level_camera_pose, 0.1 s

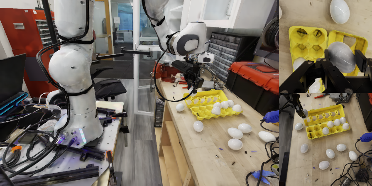R 308 338 691, 15 99 5, -30 0 95, 48. Camera 478, 1 47 88, 100 -2 0
R577584423515599505470500595048

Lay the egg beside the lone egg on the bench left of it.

R572582431508600503473500596008
